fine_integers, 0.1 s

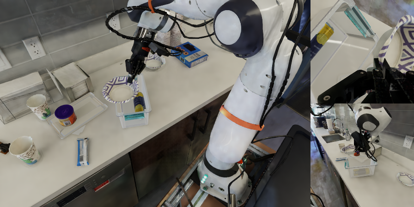R 455 10 242, -8 62 -78, -9 78 62, 7. Camera -82 464 854, 44 -51 -74, -76 -65 -1
45512,976,24208,1671,-29172,-10134,716

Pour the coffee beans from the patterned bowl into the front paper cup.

42100,-7783,23686,316,-28880,-11224,679
